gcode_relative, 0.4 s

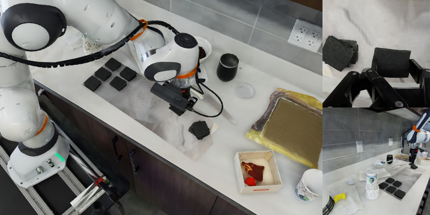R 452 -227 86, -2 1 -100, -18 98 2, 52. Camera -50 -661 1043, 39 41 -82, 72 -69 0

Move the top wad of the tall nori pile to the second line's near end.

G91 G1 X-22.8 Y52.2 Z-10.4 A-0.1 B0.0 C0.8 S11.3
